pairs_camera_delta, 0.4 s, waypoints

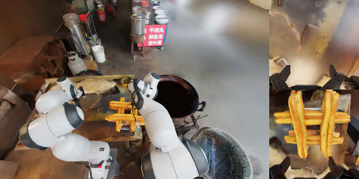R -23 94 956, -43 52 74, -7 80 -60, 89. L -521 145 1064, 0 62 78, 49 68 -54, 90. Camera 1156, 0 -62 -78

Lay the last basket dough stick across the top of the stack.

R: position x=-3 y=-3 z=+0 rotation rx=-0.9 ry=-1.6 rz=-0.1 grip=+1 | L: position x=+0 y=+0 z=+0
